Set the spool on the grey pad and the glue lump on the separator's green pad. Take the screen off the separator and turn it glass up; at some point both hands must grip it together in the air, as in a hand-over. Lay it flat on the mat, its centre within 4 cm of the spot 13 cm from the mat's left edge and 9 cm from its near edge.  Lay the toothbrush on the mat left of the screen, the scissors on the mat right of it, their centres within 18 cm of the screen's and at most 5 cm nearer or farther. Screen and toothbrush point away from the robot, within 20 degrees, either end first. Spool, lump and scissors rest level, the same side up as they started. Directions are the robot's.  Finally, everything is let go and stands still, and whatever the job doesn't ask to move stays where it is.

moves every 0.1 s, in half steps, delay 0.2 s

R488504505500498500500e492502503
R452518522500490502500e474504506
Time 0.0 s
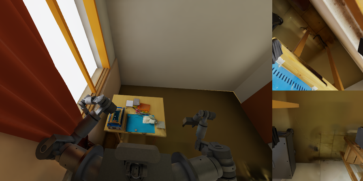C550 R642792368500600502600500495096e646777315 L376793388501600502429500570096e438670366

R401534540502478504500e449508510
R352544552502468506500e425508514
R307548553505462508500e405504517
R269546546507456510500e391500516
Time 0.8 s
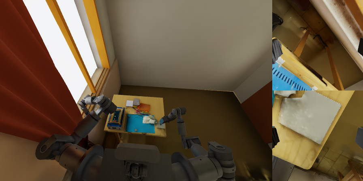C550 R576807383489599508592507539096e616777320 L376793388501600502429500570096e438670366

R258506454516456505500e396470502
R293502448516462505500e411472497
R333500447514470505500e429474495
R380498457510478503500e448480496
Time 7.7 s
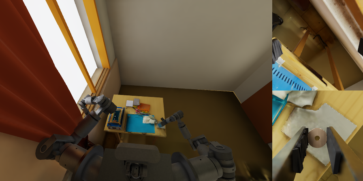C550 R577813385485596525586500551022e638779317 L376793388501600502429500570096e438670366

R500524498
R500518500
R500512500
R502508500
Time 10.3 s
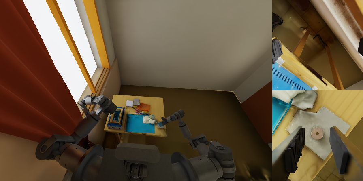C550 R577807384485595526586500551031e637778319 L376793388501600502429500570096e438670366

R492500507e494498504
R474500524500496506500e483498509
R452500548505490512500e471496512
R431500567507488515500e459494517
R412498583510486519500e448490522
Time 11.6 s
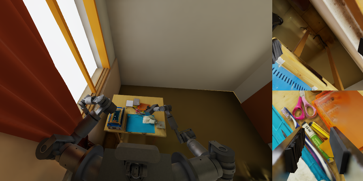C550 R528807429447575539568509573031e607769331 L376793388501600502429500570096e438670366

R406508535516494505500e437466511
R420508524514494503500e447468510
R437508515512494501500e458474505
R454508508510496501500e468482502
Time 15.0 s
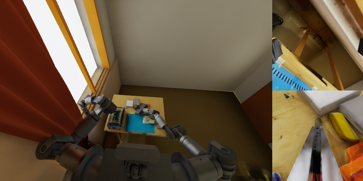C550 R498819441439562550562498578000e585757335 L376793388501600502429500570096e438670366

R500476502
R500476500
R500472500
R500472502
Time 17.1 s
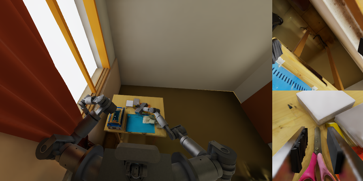C550 R498813441440562550563498578024e586758334 L376793388501600502429500570096e438670366

R500506500
R500506500
R500506500
R498504500
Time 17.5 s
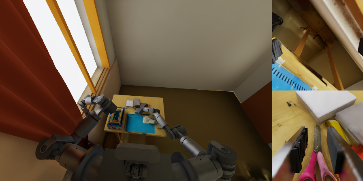C550 R498815441440562550563498578024e586758334 L376793388501600502429500570096e438670366

R498504500
R500504500
R500504500
R500504500
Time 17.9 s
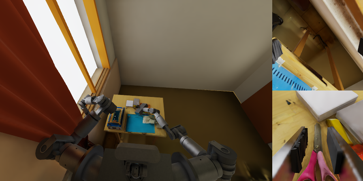C550 R498816441440562550563498578024e586758335 L376793388501600502429500570096e438670366

R500504500
R498504500
R498504500
R500504500
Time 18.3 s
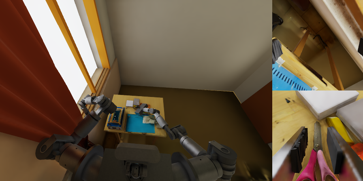C550 R498817441440562550563498578024e586758335 L376793388501600502429500570096e438670366

R500504500
hold
hold
hold
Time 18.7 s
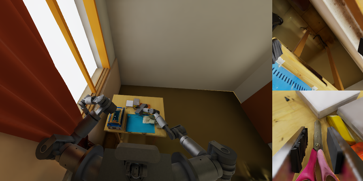C550 R498818441440562550563498578024e585757335 L376793388501600502429500570096e438670366

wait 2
R500504500
R500506500500502500500
R500506500500504500500
R500506500
R500504500500502500500
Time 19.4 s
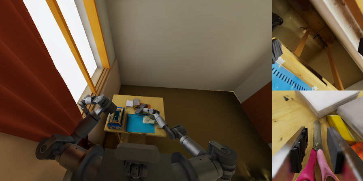C550 R498819441440562550563498577024e585757335 L376793388501600502429500570096e438670366

R500504500
R500506500500502500500
R500506500
hold
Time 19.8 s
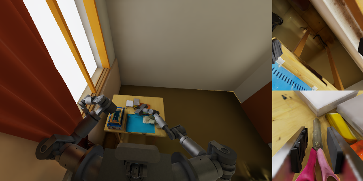C550 R498819441441562551565498576024e585758334 L376793388501600502429500570096e438670366

R500502500
R500504500
R500504500
R500504500
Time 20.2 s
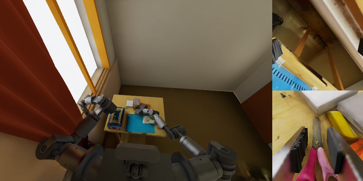C550 R498820441441562552565498576024e585757334 L376793388501600502429500570096e438670366

R500504500
R500504500
hold
hold
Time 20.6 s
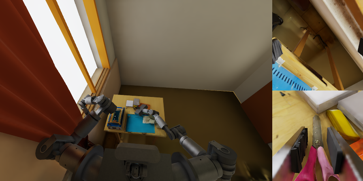C550 R498821441441562552565498576024e585757334 L376793388501600502429500570096e438670366

R500502500500502498476
R500502500500502498476
R500500500500500500488
R500500500500500500488
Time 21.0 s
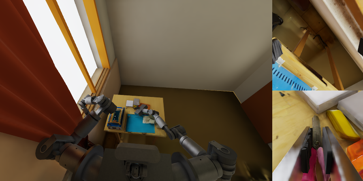C550 R498821441442562552565498576012e584757334 L376793388501600502429500570096e438670366

R502502500500500500488
hold
hold
hold
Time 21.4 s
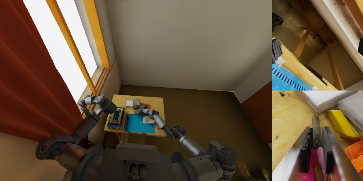C550 R498821441442562552565498576012e584757334 L376793388501600502429500570096e438670366

hold
R500488500
R500476500
R500472500
R500472500
R500478500
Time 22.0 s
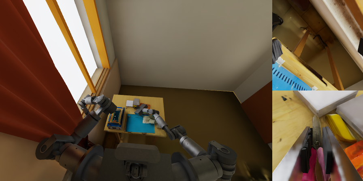C550 R498818441442563552565498576012e585758334 L376793388501600502429500570096e438670366

R500478500
R500474500
R500472502
R500472502
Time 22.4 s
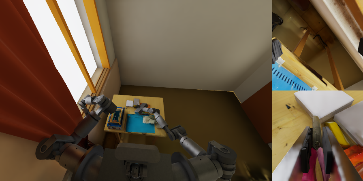C550 R498813441442563552565498576012e586759333 L376793388501600502429500570096e438670366

R500476500
R500488500
hold
hold
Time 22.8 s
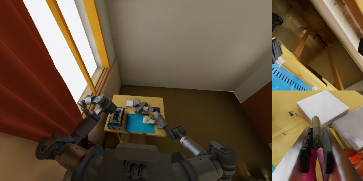C550 R498808441442562552565498576012e586759333 L376793388501600502429500570096e438670366

hold
R504500498e504506498
R515504493e513518489
R533508483500502502490e526532478
R546512472500502504490e539548465
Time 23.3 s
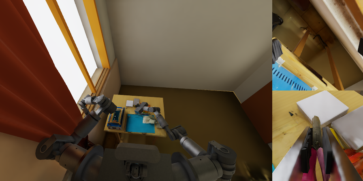C550 R499808441442562552565498576012e587761332 L376793388501600502429500570096e438670366

R557516460500500504490e549554454
R564516445e556560446
R567514431498498502490e563560437
R568512415500494500490e571558428
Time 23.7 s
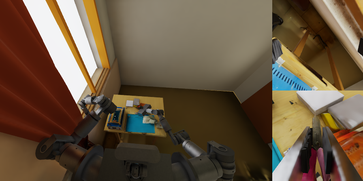C550 R509809434440561553566499575012e596770324 L376793388501600502429500570096e438670366

R565508401500492500490e574554422
R558506389500490498490e576548418
R553504382500490498490e574540418
R545500382500490498490e570532422
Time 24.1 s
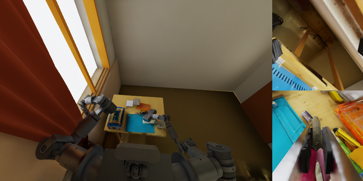C550 R522811414438561549562500579012e610782309 L376793388501600502429500570096e438670366

R536498389500488496490e563522431
R527496404500488496490e552514444
R520496426500492498490e539508457
R513498457e524504474
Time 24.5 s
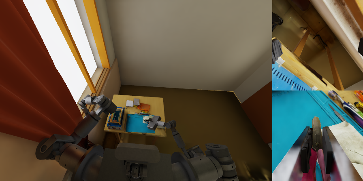C550 R531810390435562544555498584012e624788295 L376793388501600502429500570096e438670366

R505500484e509502489
hold
hold
hold
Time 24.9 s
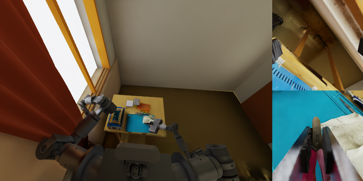C550 R533809383434562542553498585012e629789289 L376793388501600502429500570096e438670366

hold
R500512500
R500524500
R500528500
R500518500
R500518498
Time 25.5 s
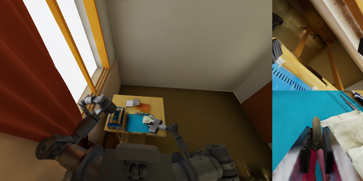C550 R533812383434562542553498585012e629789288 L376793388501600502429500570096e438670366

R500524500
R500528500
R500518500
R500510498
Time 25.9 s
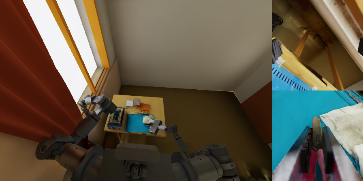C550 R533817383434562542553498585012e629789287 L376793388501600502429500570096e438670366

R500508500
R500508500
R500508500
R500506500
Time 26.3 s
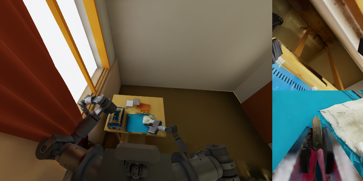C550 R533819383434562542553498585012e629789287 L376793388501600502429500570096e438670366

hold
R500500498500498500514
R500500498500498500514
R500500500502500498507
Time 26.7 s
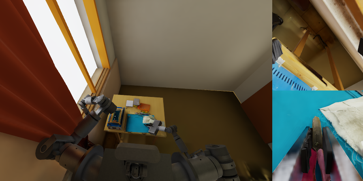C550 R533820383434562542553498585016e629789286 L376793388501600502429500570096e438670366

hold
hold
hold
R500488500
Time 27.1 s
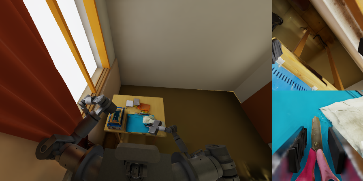C550 R533820383434562542553497585026e630789287 L376793388501600502429500570096e438670366

R500476500
R500472502
R500480502
R500478502500500500540
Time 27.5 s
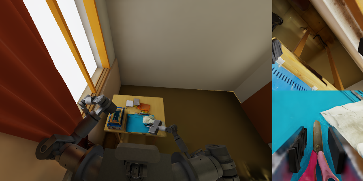C550 R533817382434563542552498585026e629789287 L376793388501600502429500570096e438670366

R500474500500500500540
R500472502500500500540
R500472502500500500530
R500480502500502500512
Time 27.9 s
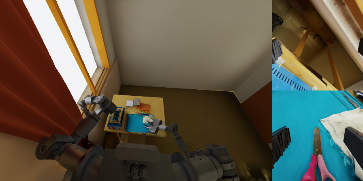C550 R533812382434563542552498585075e629789289 L376793388501600502429500570096e438670366

R500492500
hold
hold
hold
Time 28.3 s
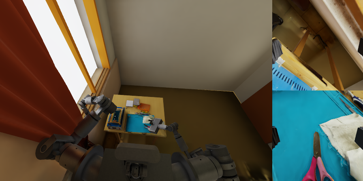C550 R533809382434563542553498585095e628789290 L376793388501600502429500570096e438670366

L516500505498512496500e500498500
L560502518491542487500e496492500
L607498530486578475500e492482501
L633484536483604467500e490478501
L637466536485616467500e490474501
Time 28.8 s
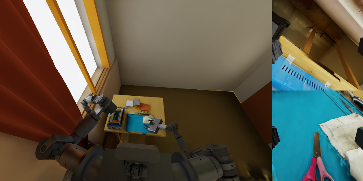C550 R533809382435563542553498585095e628789290 L385794390508600495448508585096e437669366

L625454535490618469500e492474499
L601446532492606473500e492476501
L570450529496582480500e492482501
L540468519499550488500e496488498
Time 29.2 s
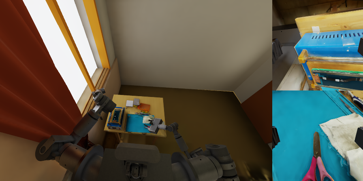C550 R533809382435563542553498585095e628789290 L413786397518594472534521592096e435664366

L517488507500518496500e498494500
L504498502
hold
hold
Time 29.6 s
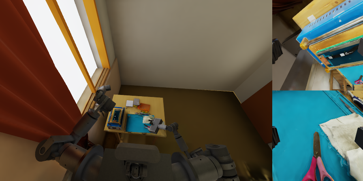C550 R533809382435563542553498585095e628789290 L420780400515593465562519576096e434662366

hold
L508504499500512498500e500500500
L530516498502544494500e498498502
L558526500505578486500e498498502
L585526508506598479500e500500502
L599522514510600477500e500500502
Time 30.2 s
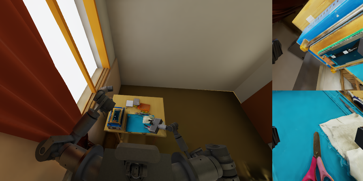C550 R533809382435563542553498585095e628789290 L425783400509593463579516560096e434662366

L596514517510584477500e502500502
L567506511507552485500e502502502
L528502504504520494500e500500500
L506500502
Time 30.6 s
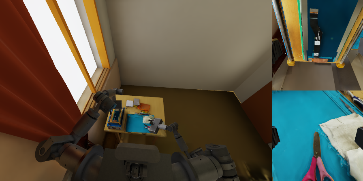C550 R533809382435563542553498585095e628789290 L443787402500594467600500499096e434662367

hold
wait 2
L498516500504500500500e500502502
L494544502510502499500e500504502
L494546498512502499500e500504502
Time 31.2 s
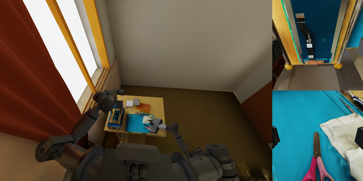C550 R533809382435563542553498585095e628789290 L445787403500595469600498494096e435661367

L498522496e500500500
hold
hold
hold
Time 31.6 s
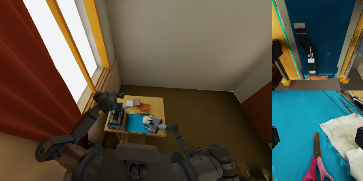C550 R533809382435563542553498585095e628789290 L444794403500597474600498493096e435662367

hold
L500502500e500502502
Le500504502
Le500502500
Le500502500
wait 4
L500500500500500500494
L500500500500500500494
L500500500500500500489
L500500500500500500491
hold
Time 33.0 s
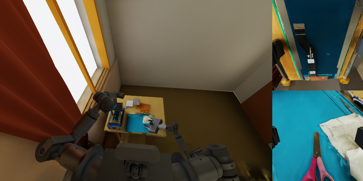C550 R533809382435563542553498585095e628789290 L444794403500597474600498493088e435662367

hold
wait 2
L500500500500500500494
L500500500500500500494
L500500500500500500488
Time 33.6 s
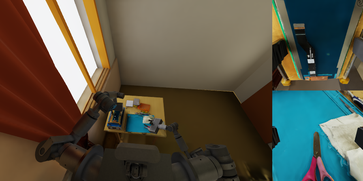C550 R533809382435563542553498585095e628789290 L444794403500597474600498493081e435662367

L500500500500500500494
L500500500500500500488
L502500500500500500494
L502500500500500500494
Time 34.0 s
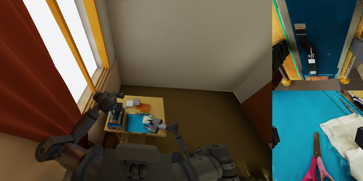C550 R533809382435563542553498585095e628789290 L444794403500597474600498493079e435662367

L500500500500500500494
L500500500500500500504
hold
hold
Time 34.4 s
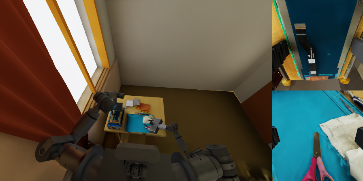C550 R533809382435563542553498585095e628789290 L444794403500597474600498493079e435662367

L500500500500500500514
L500500500500500500506
hold
hold
hold
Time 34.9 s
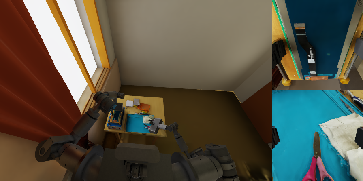C550 R533809382435563542553498585095e628789290 L444794403500597474600498493086e435662367

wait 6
Le500502502
L500498500498500502500e498502502
Le498502502
Le500500500
hold
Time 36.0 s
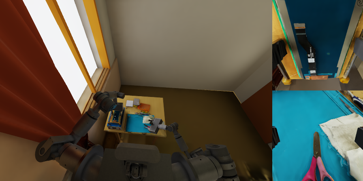C550 R533809382435563542553498585095e628789290 L444794403499597474600499493085e435662367

hold
hold
hold
hold
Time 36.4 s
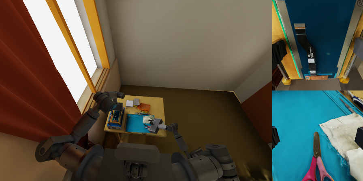C550 R533809382435563542553498585095e628789290 L444794403499597474600499493085e435662367

hold
L500500500500500502494
L500500500500500502494
L500500500500500500488
L500500500500500500488
L500500500500500500488
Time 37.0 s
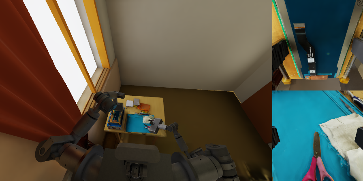C550 R533809382435563542553498585095e628789290 L445794403499596474600499493078e435663367

L500500500500500500494
L500500500500500500494
L500500500500500500494
L500500500500500500504
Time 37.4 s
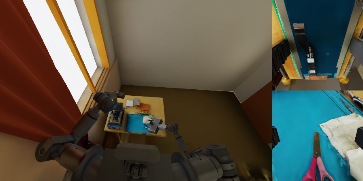C550 R533809382435563542553498585095e628789290 L445794403499596474600499493076e435663367

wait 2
R505502508498500502500e500500502
R516502525492506505500e493498511
R530500548483512507500e480494524
R537496563475516512500e467490537
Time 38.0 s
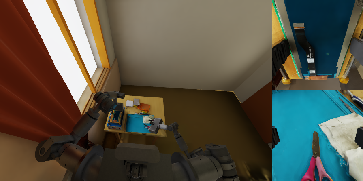C550 R534809384434563542554500584095e627789291 L445794403499596474600499493076e435663367

R542492573467518519500e459486545
R540484571462520527500e454482554
R531472564457518535500e450476558
R520458553453514544500e447470564
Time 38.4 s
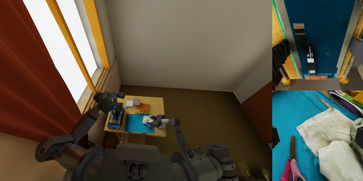C550 R542809397432564536562524575095e620786299 L445794403499596474600499493076e435663367

R505438542454508552500e447466566
R492420529454502560500e449460566
R483400519459498565500e451456564
R477382510463492569500e452454560
